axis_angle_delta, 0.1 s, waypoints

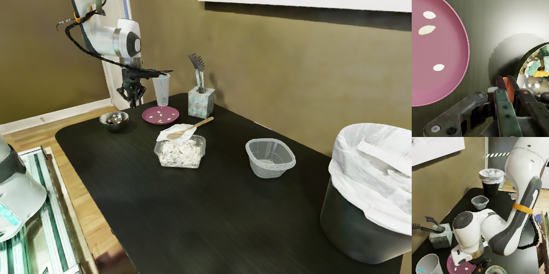R 451 364 98, -12 -3 -99, -99 -7 12, 9. Camera 137 -496 519, 56 61 -56, 76 -65 5

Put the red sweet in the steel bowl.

position: -4.0 -0.3 1.5; rotation: -0.03 -0.29 -0.96 14.0; gripper: 0.0
